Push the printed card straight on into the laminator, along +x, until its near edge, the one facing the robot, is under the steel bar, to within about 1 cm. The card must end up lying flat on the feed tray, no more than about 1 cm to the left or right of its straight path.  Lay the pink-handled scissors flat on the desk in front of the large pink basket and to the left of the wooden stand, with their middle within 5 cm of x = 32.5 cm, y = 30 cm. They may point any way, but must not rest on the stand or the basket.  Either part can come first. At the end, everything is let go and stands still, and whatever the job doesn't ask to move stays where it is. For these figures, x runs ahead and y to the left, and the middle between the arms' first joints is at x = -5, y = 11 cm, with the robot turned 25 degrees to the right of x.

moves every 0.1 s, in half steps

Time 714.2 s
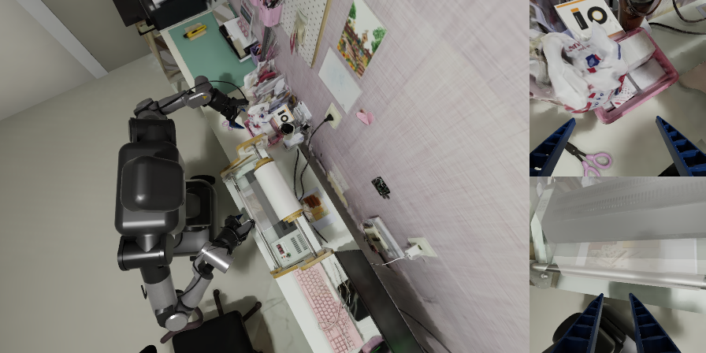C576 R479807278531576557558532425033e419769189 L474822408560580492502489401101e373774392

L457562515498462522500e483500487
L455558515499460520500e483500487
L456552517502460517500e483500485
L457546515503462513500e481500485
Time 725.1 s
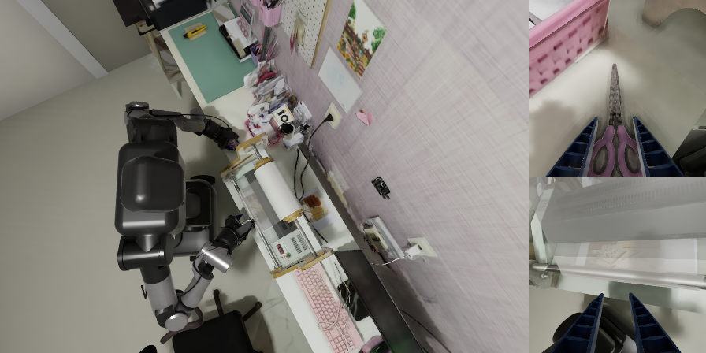C576 R479807278531576557558532425033e419769189 L463854382564575481472500404051e362769387

L500482500500500500540
L479462509500500500540
L457448515500500500530
L443444518502500501513
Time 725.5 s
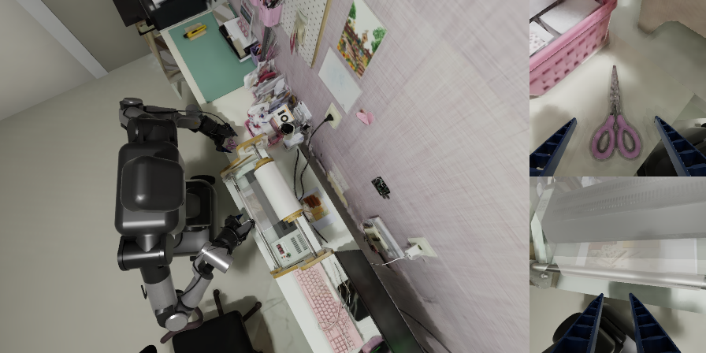C576 R479807278531576557558532425033e419769189 L460847383564574481472499404098e358764388

L443442518
L466466511
L488490505
hold
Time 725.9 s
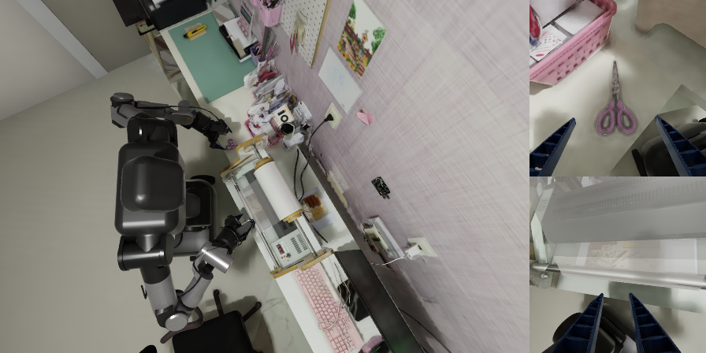C576 R479807278531576557558532425033e419769189 L453840385564575481472500404101e352756388

hold
hold
hold
hold
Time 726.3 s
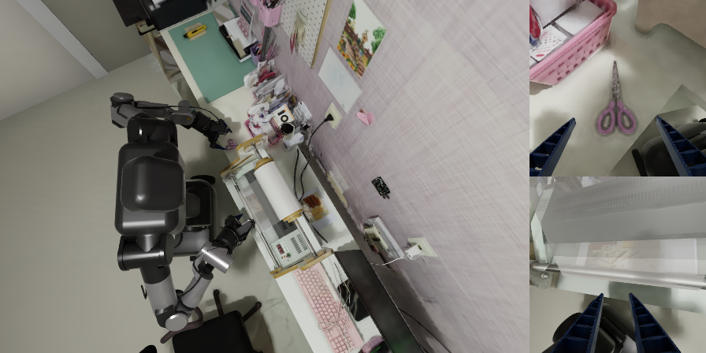C576 R479807278531576557558532425033e419769189 L453840385564575481472500404101e352756388

hold
hold
hold
hold
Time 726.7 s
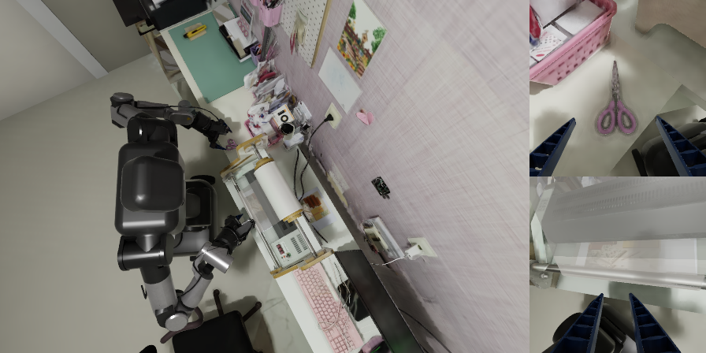C576 R479807278531576557558532425033e419769189 L453840385564575481472500404101e352756388

hold
hold
hold
hold
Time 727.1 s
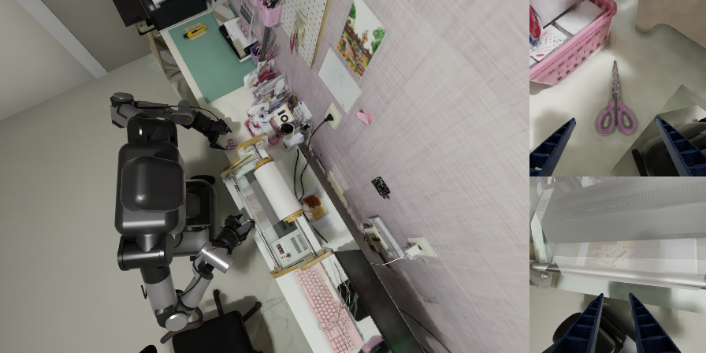C576 R479807278531576557558532425033e419769189 L453840386564575481472500404101e352756388

done
